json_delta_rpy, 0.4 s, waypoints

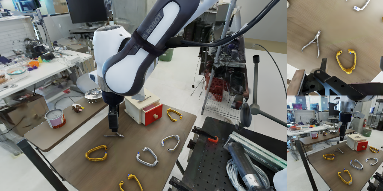R 595 92 181, 5 0 -100, -58 81 -3, 89. Camera 272 421 611, 43 -71 -56, -86 -52 0

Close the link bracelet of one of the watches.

{"arm": {"position": {"x": 47.1, "y": 29.2, "z": -111.4}, "rotation": {"roll": 0.2, "pitch": 2.5, "yaw": 9.2}}}
